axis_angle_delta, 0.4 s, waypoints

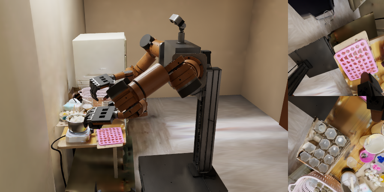R 596 -167 195, 1 -1 -100, -99 12 -1, 44, tips -95 -75 148, -99 -119 151, -76 -138 149, -37 -90 43, -19 -109 34. L 569 201 167, -18 -51 -84, 92 22 -33, 118, tips -92 58 161, -153 181 141, -129 204 139, -37 91 42, -18 109 34. Base. Head 0 49. Camera 502 1718 897, -12 -93 -34, -99 13 0

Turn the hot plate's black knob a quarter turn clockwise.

right position: -5.3 -5.3 -2.4; rotation: 0.00 -0.70 0.72 3.3; gripper: 3.3; thumb: 0.0 -0.2 -0.2; index: 0.7 1.0 -0.3; middle: 0.6 0.9 -0.3; ring: 0.0 0.0 0.0; little: 0.0 0.0 0.1
left position: -5.5 -2.6 -2.2; rotation: -0.88 -0.10 0.46 5.2; gripper: 12.2; index: -0.3 0.3 -0.2; middle: -0.3 0.3 -0.2; ring: 0.0 0.0 0.0; little: 0.0 0.0 0.0
base: 0.0 0.0 -0.2
